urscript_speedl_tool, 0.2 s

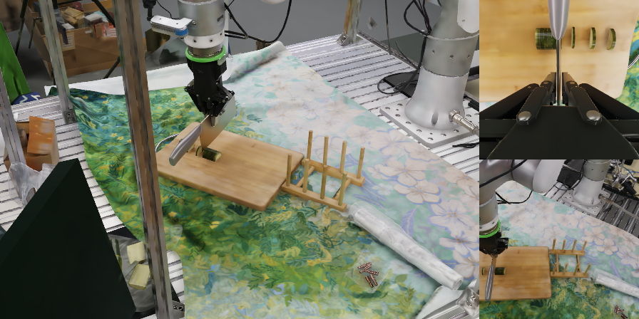R -69 737 1199, 5 100 7, -86 0 51, 5. Camera 845, 0 58 81, 100 0 0

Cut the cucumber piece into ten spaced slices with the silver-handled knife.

speedl(in_tool([0.011, -0.015, 0.001, 0.00, 0.00, 0.00]), a=5)
rq_move(255)
